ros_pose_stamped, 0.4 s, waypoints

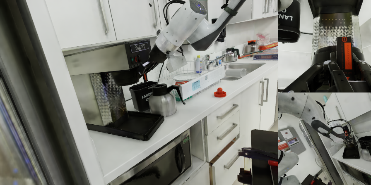R 598 -224 291, 78 -6 -62, 8 100 0, 25. Camera 222 349 418, 56 -78 -29, -83 -53 -18
pose: {position: {x: 0.5978, y: -0.2240, z: 0.2914}, orientation: {x: 0.039, y: 0.899, z: -0.016, w: 0.436}}
gripper: {position: 0.0248}

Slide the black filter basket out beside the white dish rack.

pose: {position: {x: 0.4981, y: -0.2282, z: 0.2927}, orientation: {x: 0.037, y: 0.899, z: -0.018, w: 0.436}}
gripper: {position: 0.0000}
